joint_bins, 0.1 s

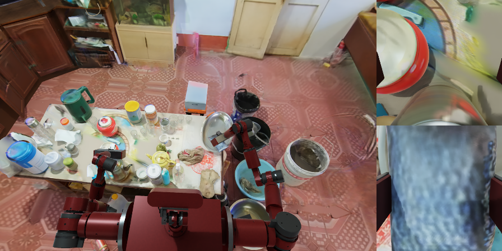R joints 153 -78 -119 -64 43 100 -10, 602 -226 83, 22 22 -95, 57 -82 -6, 66. L joints -99 -86 112 -139 6 114 -19, 471 420 135, 56 0 -83, -1 -100 -1, 92. Camera -117 -32 1351, 55 1 -83, 4 -100 2

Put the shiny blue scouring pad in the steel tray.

134 121 125 147 119 118 145 154 128 128 128 128 128 128 128 254
